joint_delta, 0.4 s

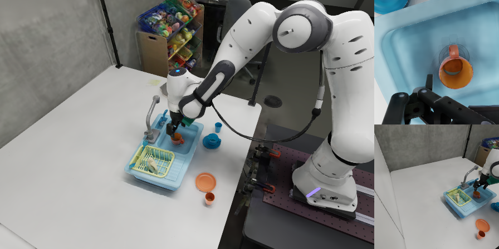R joints -22 38 16 -114 -18 150 18, 602 -47 133, 1 2 -100, 18 98 2, 88. Camera 295 543 907, 27 -62 -74, -92 -40 0

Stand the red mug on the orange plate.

R511512489525496479516500
